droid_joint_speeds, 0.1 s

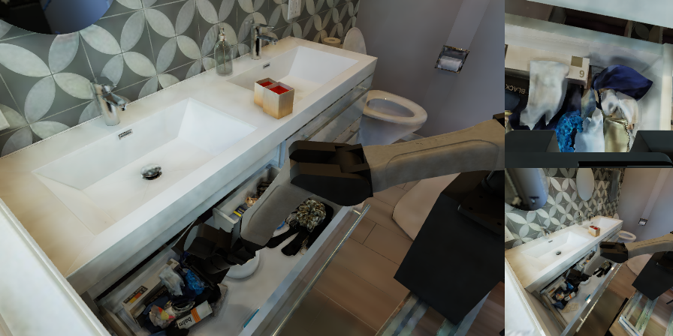R joints 46 198 136 6 14 19, 395 373 -214, 56 23 -80, 39 -92 1, 23. Camera -7 565 535, 58 -50 -64, -65 -76 0

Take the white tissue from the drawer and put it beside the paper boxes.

[0.00, -0.05, -0.03, 0.01, 0.01, -0.01, 0.72]
